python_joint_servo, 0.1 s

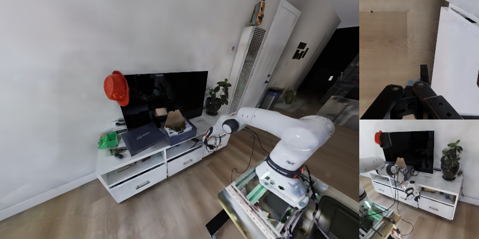R joints -1 100 -12 -65 37 172 54, 572 -156 244, 13 -9 -99, 99 5 13, 55. Camera -24 638 1242, 73 -42 -54, -49 -87 2
arm.servo_j([-0.013, 1.742, -0.209, -1.140, 0.647, 2.997, 0.940])
arm.gripper.move(0.055)

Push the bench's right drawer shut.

arm.servo_j([-0.043, 1.749, -0.184, -1.115, 0.644, 3.011, 0.920])
